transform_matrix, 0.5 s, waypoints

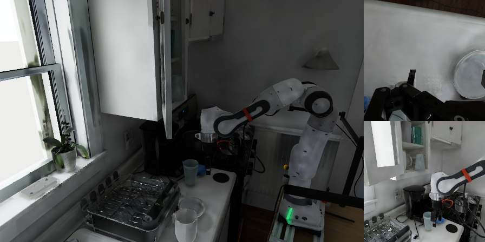R 407 207 175, -14 13 -98, -27 95 16, 88. Camera -2 1187 879, 47 -80 -37, -86 -51 0
matrix: -0.953 -0.269 -0.140 0.407 -0.286 0.950 0.126 0.207 0.099 0.160 -0.982 0.175; gripper: 0.088

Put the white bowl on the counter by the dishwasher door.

matrix: -0.991 -0.122 -0.059 0.443 -0.136 0.890 0.436 0.265 -0.001 0.440 -0.898 0.100
